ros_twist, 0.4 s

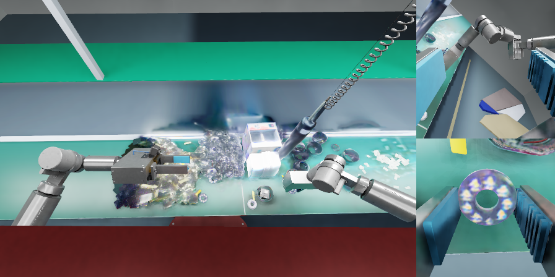R 255 -363 56, 0 -1 -100, -1 -100 1, 39. L 245 68 366, 0 -100 0, -71 0 70, 58. Base. Head 0 60. Camera 59 1 835, 50 0 -87, 0 -100 0

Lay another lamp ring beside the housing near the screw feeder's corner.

right_twist: {linear: {x: 0.001, y: 0.002, z: -0.052}, angular: {x: 0.02, y: -0.01, z: -0.01}}
right_gripper: {position: 0.029}
left_twist: {linear: {x: 0.000, y: 0.000, z: 0.000}, angular: {x: 0.00, y: 0.00, z: 0.00}}
left_gripper: {position: 0.058}
cmd_vel: {linear: {x: 0.000, y: 0.000}, angular: {z: 0.000}}
head: {pan: 0.00, tilt: 0.00}
